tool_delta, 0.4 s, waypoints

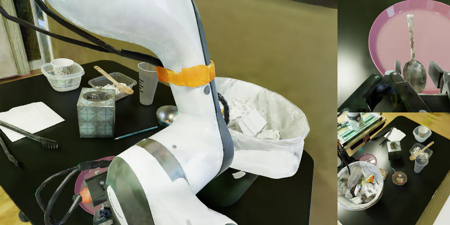R -56 463 286, -44 69 58, 80 1 60, 46. Camera 493, 9 55 83, 99 -15 0

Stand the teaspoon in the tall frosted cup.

R497501501499500500501
